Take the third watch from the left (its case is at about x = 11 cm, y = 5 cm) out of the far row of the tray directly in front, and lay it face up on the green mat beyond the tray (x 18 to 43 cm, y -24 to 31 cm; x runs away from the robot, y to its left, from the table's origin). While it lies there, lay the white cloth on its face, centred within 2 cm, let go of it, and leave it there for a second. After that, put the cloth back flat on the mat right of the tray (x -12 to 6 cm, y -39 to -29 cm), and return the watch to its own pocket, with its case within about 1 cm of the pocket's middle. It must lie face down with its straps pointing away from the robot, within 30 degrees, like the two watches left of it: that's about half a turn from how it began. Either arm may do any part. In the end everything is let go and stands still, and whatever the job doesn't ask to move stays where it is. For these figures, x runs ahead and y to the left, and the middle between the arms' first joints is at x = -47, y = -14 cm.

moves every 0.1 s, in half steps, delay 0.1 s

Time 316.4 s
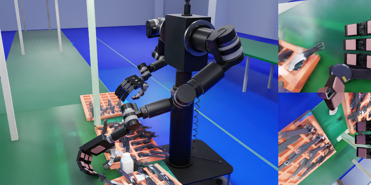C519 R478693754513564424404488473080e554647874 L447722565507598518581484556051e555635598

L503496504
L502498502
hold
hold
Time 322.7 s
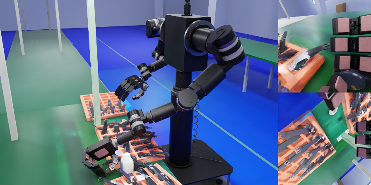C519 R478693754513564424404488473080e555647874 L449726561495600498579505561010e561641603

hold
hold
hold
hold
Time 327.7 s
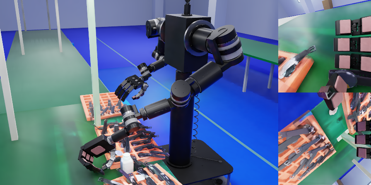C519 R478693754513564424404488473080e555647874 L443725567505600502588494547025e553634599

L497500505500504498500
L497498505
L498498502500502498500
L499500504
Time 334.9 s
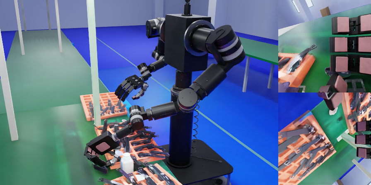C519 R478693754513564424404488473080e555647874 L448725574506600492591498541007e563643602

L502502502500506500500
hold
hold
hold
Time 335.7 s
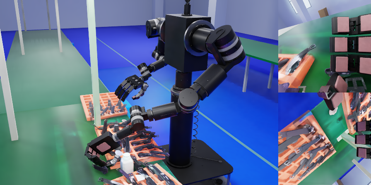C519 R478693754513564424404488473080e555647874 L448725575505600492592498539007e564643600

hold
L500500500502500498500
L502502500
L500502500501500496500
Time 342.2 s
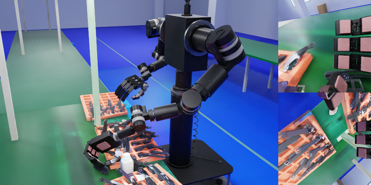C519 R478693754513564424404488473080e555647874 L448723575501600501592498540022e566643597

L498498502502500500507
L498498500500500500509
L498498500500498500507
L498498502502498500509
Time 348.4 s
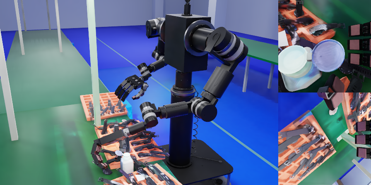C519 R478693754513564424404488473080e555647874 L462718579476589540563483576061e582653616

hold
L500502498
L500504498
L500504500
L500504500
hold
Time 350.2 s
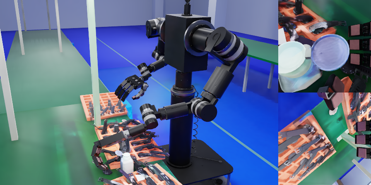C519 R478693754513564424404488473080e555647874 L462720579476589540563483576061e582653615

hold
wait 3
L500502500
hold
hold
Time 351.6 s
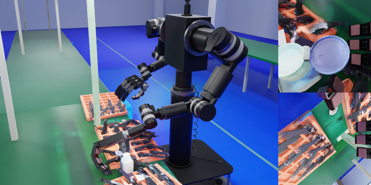C519 R478693754513564424404488473080e555647874 L462721578477589539562483577061e580652616

L497500492495498497500
L495502495
L497502496
L497502494498500498500
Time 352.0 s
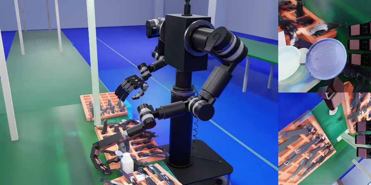C519 R478693754513564424404488473080e555647874 L461721576478590537561483577061e578651618

L497504494e486492514
L497502496498498498500e486492516
L498504500
L497502496498500498500
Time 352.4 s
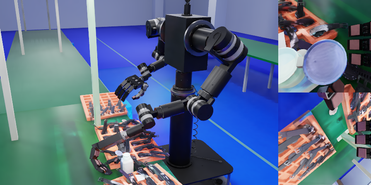C519 R478693754513564424404488473080e555647874 L461722575479591535560484578061e576650619

L497502496
L497502496498500498500
L499502496e488492512
L497502496498498498500
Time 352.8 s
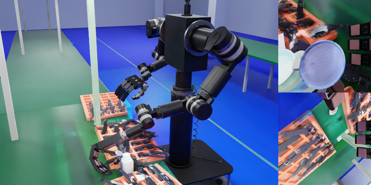C519 R478693754513564424404488473080e555647874 L461722574481593533560485578061e574649619

L498504498
L497504496
L497504496498500498500
hold
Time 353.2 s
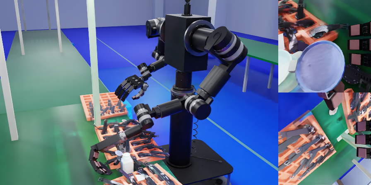C519 R478693754513564424404488473080e555647874 L460723573481593532559484579061e573648620

hold
L500502500
hold
hold
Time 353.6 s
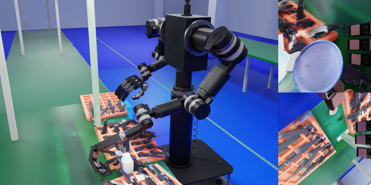C519 R478693754513564424404488473080e555647874 L460724573481593532559484579061e572648621

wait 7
L496490501498502498500
L494480501495506497500
L488482502493514497493
L484490500493520495493
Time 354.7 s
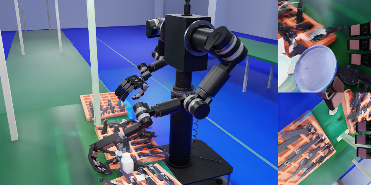C519 R478693754513564424404488473080e555647874 L459721574485594530563486576053e571648620

L490494498495512497500
L490498498496512499494
L486504502495518497495
L486502500497518496500
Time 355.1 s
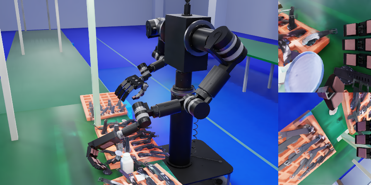C519 R478693754513564424404488473080e555647874 L456721574491596528572487568048e571647614

L490500500497512496500
L490502498497512496494
L488504500498516498494
L490502500498514498500
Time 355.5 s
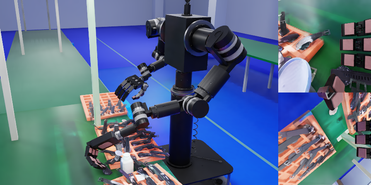C519 R478693754513564424404488473080e555647874 L454721574496596527578486561041e569646608

L492502501500512498500
L492502499500510498500
L494504499500510498494
L496504501500512498494
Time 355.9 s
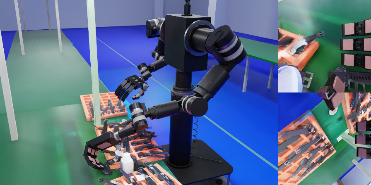C519 R478693754513564424404488473080e555647874 L452722575500597526584485553034e567644603

L496504501500510498500
L496502499500508500500
L496502501500508500500
L498504500500508498500
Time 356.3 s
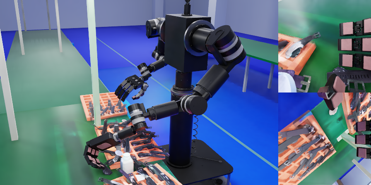C519 R478693754513564424404488473080e555647874 L451723575503597526587485547035e565642600

L496502501500508498500
hold
L500502500
L500504500500502500500
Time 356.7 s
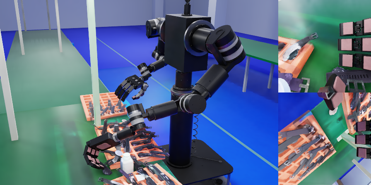C519 R478693754513564424404488473080e555647874 L451723575505597525589484544035e563641599

L500504500500504500500
L500504500
L500506500500504500500
L500506500
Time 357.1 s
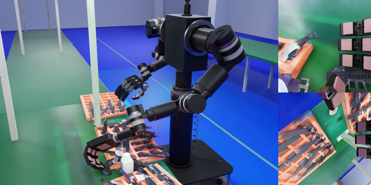C519 R478693754513564424404488473080e555647874 L451724575505597525590485541035e563640598

L500504498500504500500
hold
hold
hold
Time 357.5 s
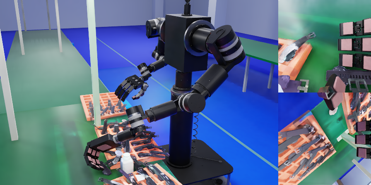C519 R478693754513564424404488473080e555647874 L451725575506597525591485539035e562639597

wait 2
L498502500
L498504498
L498502498
L498502498
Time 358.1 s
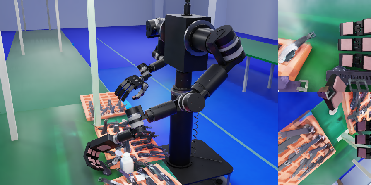C519 R478693754513564424404488473080e555647874 L451725575506597525591484539035e561638597

hold
L498504498
L498506500
hold
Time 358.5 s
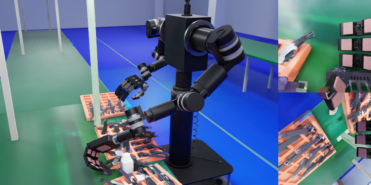C519 R478693754513564424404488473080e555647874 L450726574506597525591485539035e560638597

L500504500
L500504500
L500504500
hold
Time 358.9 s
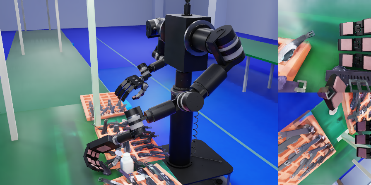C519 R478693754513564424404488473080e555647874 L450727574506597525591485539035e559637597

L500504500
hold
hold
hold
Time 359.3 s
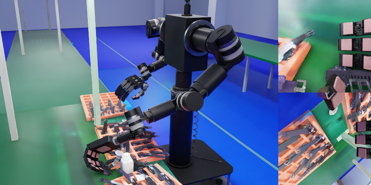C519 R478693754513564424404488473080e555647874 L450727574506597525591484539035e559637597

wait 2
L497500496500496500500
L495502491500494502500
L494500489498494502500
L494500489498492500500
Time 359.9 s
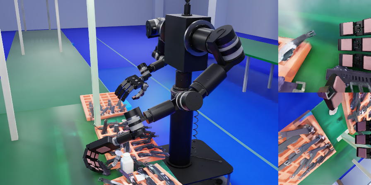C519 R478693754513564424404488473080e555647874 L449727573504597525589486543035e558636598

L497504494
L497502496500496502500
L497502492500494502500
L497504492
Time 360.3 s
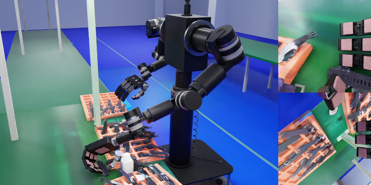C519 R478693754513564424404488473080e555647874 L449728571502597524588486546035e557636598

L495502493500496500500
L495502493498494500500
L497502494498494500500
L497502496
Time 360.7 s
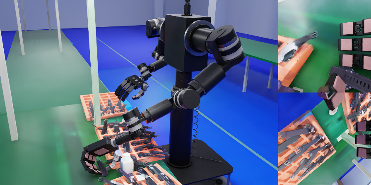C519 R478693754513564424404488473080e555647874 L448729570501597523586487550035e555634598

L497500494500498502500
L499500494500496502500
L501500496
L499500496500498500500
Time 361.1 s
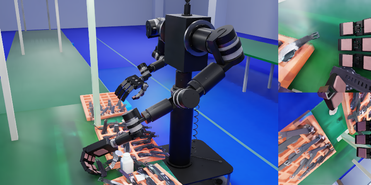C519 R478693754513564424404488473080e555647874 L447728569500597523585488551035e554633598

L499502494498496500500
L497500496
L498502498500498500500
L499502496
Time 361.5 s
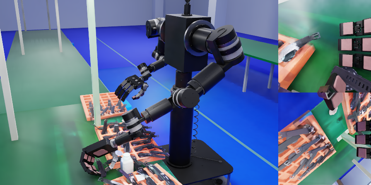C519 R478693754513564424404488473080e555647874 L447729568499597522584489553035e554633599

L499500496500496500500
L499500494
L497500496500498500500
L497500496500496500500
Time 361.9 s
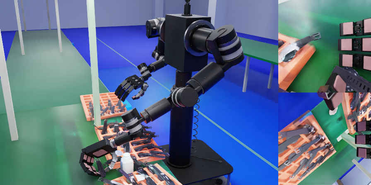C519 R478693754513564424404488473080e555647874 L447729567499597522583489555035e552632599

hold
hold
hold
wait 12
L500500500500500498492
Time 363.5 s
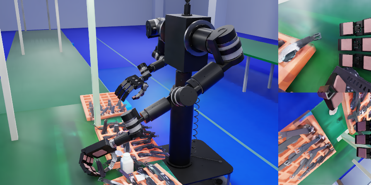C519 R478693754513564424404488473080e555647874 L447729566498597522582489556035e551630599

L498500498502500498492
L497500494502498498500
L499502490
L501502492
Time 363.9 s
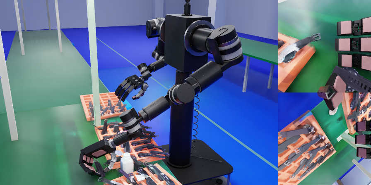C519 R478693754513564424404488473080e555647874 L446729567499597523582488556027e549628599

L500498488500494498500e486486502
L498496488500494498500
L497500494500494500500
L499502494
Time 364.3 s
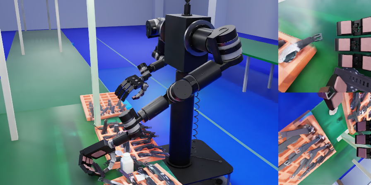C519 R478693754513564424404488473080e555647874 L446729564498597523579487560027e547627599

L499502496500496500500
L499500494
L501500494500496498500
L501500492498494498500
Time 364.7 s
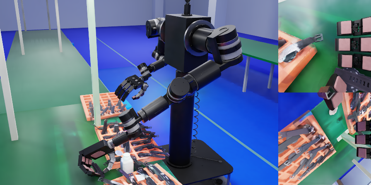C519 R478693754513564424404488473080e555647874 L446729564498597524577487562027e547627600

L499498494
L499500494500496500500
L501500494
L501500494498496500500
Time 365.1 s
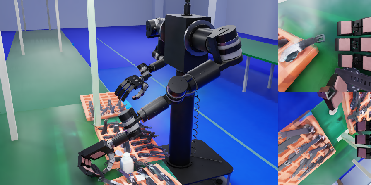C519 R478693754513564424404488473080e555647874 L446729563497597523575487564027e547627600

L499500494
L499502496500496500500
L501502494
L499500496
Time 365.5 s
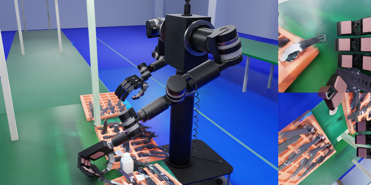C519 R478693754513564424404488473080e555647874 L446729562496597523574487566027e547628601

hold
hold
hold
L500500500
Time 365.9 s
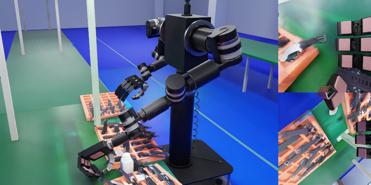C519 R478693754513564424404488473080e555647874 L446729562496597523574487566027e547628601

hold
L502498500
L502496498
hold
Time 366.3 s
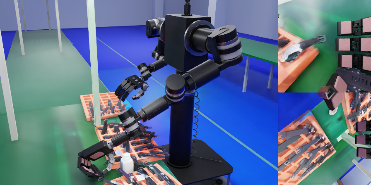C519 R478693754513564424404488473080e555647874 L446729562497598522574488566027e546628601

hold
hold
hold
hold
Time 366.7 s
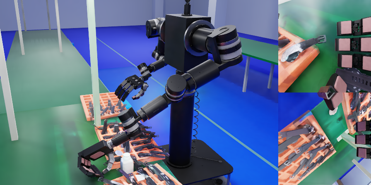C519 R478693754513564424404488473080e555647874 L446729562496597522574487567027e545626601

hold
hold
L500498500
L500496500
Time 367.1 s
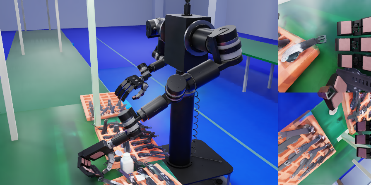C519 R478693754513564424404488473080e555647874 L446729562497597522574488566027e545625602

L500494502
L501494504
L501496504
L500496502
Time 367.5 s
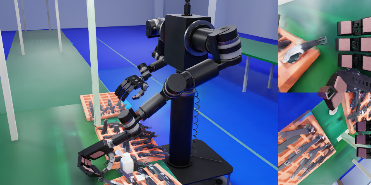C519 R478693754513564424404488473080e555647874 L446728562496597522574488567027e542621602

L500496502
L501496504
L501496504500502502510
L499496504499504504510
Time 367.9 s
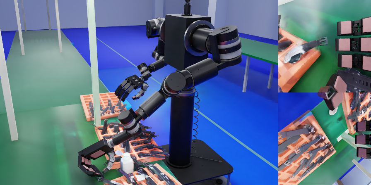C519 R478693754513564424404488473080e555647874 L446727562496598522574488566034e540618602

L501496504
L501496506499502504500
L499496506499504506500e491496522
L501498506499504504500e493504531
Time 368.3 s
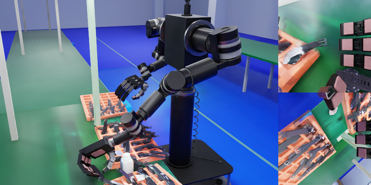C519 R478693754513564424404488473080e555647874 L446726563493597522576491565036e538616603

L501496504494504503500
L501496504
L501498506500504502509
L499498506501504504509e503512518
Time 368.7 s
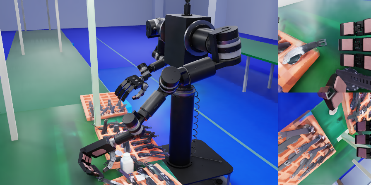C519 R478693754513564424404488473080e555647874 L446725563491598520578494563043e538617607

L499500504498504502500e505514521
L499500506496506501500
L501500506498504502500
L501498506500504502500
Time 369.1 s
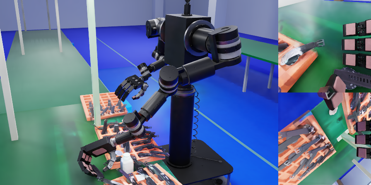C519 R478693754513564424404488473080e555647874 L446725564490598519579496561045e538619610

L501498506498504502500e504512514
L499498504e506514515
L501502506498504500510
L501500504500506502510
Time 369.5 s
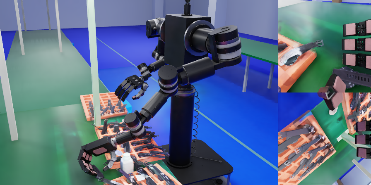C519 R478693754513564424404488473080e555647874 L445724565489598519581498559052e539621612

L501500504
L501500504498504502500
L499500504
L499500504498504502500
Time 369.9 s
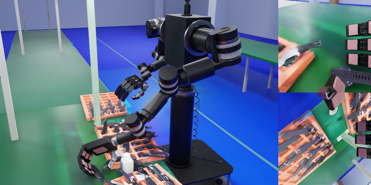C519 R478693754513564424404488473080e555647874 L445724566488597519583499556055e539621611

L499498504
L501500504500504502500
L501502504
L502504502
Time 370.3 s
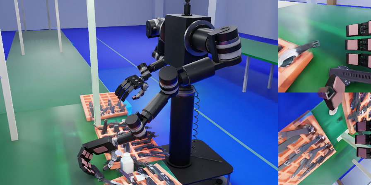C519 R478693754513564424404488473080e555647874 L445724566487597519584501554055e540622611

L501504504498502500500
L501504504
L500504502
hold
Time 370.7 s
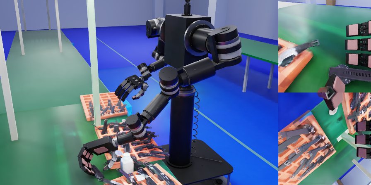C519 R478693754513564424404488473080e555647874 L445725567487597519585501553055e540623611

hold
hold
hold
hold
hold
